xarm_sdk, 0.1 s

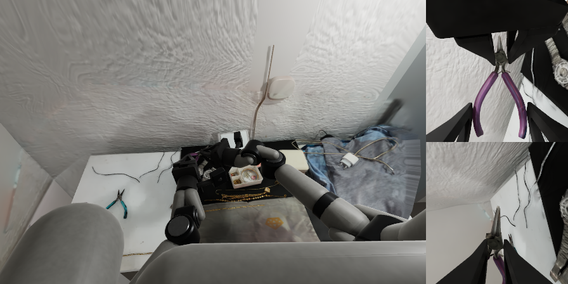R 528 87 147, 46 81 -36, -20 -30 -93, 15. L 477 128 155, 96 1 -28, -27 -21 -94, 54. Base. Camera 64 59 680, 70 0 -72, -1 -100 0
right.set_servo_cartesian([528.1, 87.0, 146.8, -111.0, 1.3, -30.3])
right.set_gripper_position(145)
left.set_servo_cartesian([476.8, 128.1, 155.3, -106.7, -11.6, -86.2])
left.set_gripper_position(513)
base.move(0.0, 0.0, 0.0)

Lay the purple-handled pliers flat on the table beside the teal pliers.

right.set_servo_cartesian([528.9, 87.7, 149.7, -110.4, 1.2, -30.1])
right.set_gripper_position(0)
left.set_servo_cartesian([477.1, 128.2, 155.4, -106.7, -11.6, -86.2])
left.set_gripper_position(135)
